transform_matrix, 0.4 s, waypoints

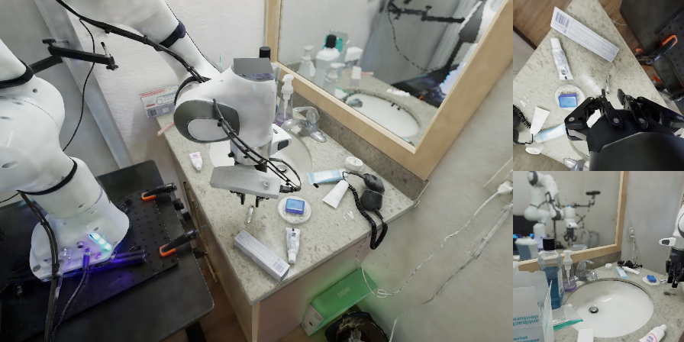R 368 -160 64, 0 2 -100, -74 68 1, 34. Camera 167 -515 572, 37 61 -70, 86 -51 2
matrix: -0.678 -0.735 -0.001 0.368 -0.735 0.678 0.017 -0.160 -0.012 0.012 -1.000 0.064; gripper: 0.034

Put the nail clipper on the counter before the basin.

matrix: -0.685 -0.728 0.000 0.365 -0.728 0.685 -0.001 -0.159 0.000 -0.001 -1.000 0.056
